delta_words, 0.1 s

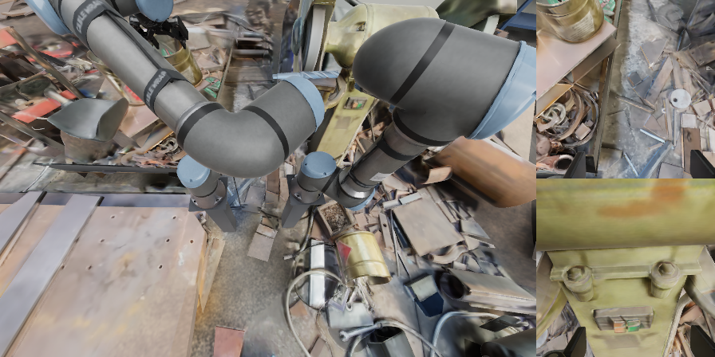R 549 477 780, 4 67 74, 100 0 -5, 88. L -322 324 694, -2 87 48, 100 -1 6, 88. Camera 1366, 4 88 48, 100 -4 0

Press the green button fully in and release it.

R right 10 down 102 away 29 tipaway 1 ccw 2
